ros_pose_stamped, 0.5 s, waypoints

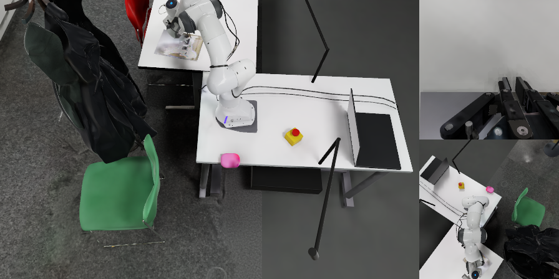R 330 -659 15, -7 -34 -94, -98 17 1, 15. Camera 47 970 1611, 3 -45 -89, -100 -6 0
pose: {position: {x: 0.3300, y: -0.6587, z: 0.0146}, orientation: {x: 0.633, y: -0.754, z: 0.109, w: 0.137}}
gripper: {position: 0.0145}

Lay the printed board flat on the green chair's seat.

pose: {position: {x: 0.3324, y: -0.6261, z: -0.0002}, orientation: {x: 0.637, y: -0.750, z: 0.112, w: 0.136}}
gripper: {position: 0.0139}
